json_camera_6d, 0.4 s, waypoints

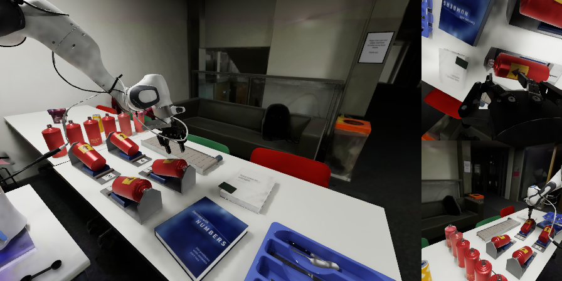R -161 52 819, 21 94 28, -93 11 34, 67. Camera 570, 2 -91 -41
{"arm": {"position": [-0.161, 0.052, 0.819], "rotation": [-0.285, 0.336, -0.898, -0.934, 0.111, 0.338], "gripper": 0.067}}

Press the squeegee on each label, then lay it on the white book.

{"arm": {"position": [-0.014, 0.070, 0.771], "rotation": [0.383, 0.168, -0.908, -0.909, 0.247, -0.337], "gripper": 0.067}}
